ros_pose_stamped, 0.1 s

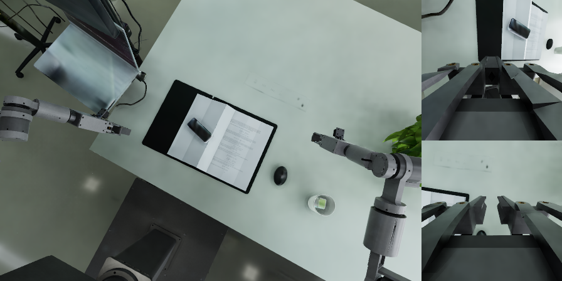R 664 -387 168, 33 17 -93, 18 -98 -12, 20. L 376 257 172, 21 -44 -88, 1 -89 45, 0. Camera 328 -112 1084, 16 8 -98, 44 -90 0
right_pose: {position: {x: 0.6640, y: -0.3871, z: 0.1682}, orientation: {x: -0.979, y: -0.081, z: -0.174, w: 0.073}}
right_gripper: {position: 0.0203}
left_pose: {position: {x: 0.3759, y: 0.2572, z: 0.1722}, orientation: {x: 0.968, y: 0.030, z: 0.099, w: 0.229}}
left_gripper: {position: 0.0000}

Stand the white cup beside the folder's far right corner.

right_pose: {position: {x: 0.6479, y: -0.4025, z: 0.1636}, orientation: {x: -0.979, y: -0.081, z: -0.171, w: 0.073}}
right_gripper: {position: 0.0251}
left_pose: {position: {x: 0.3793, y: 0.2590, z: 0.1729}, orientation: {x: 0.966, y: 0.029, z: 0.106, w: 0.235}}
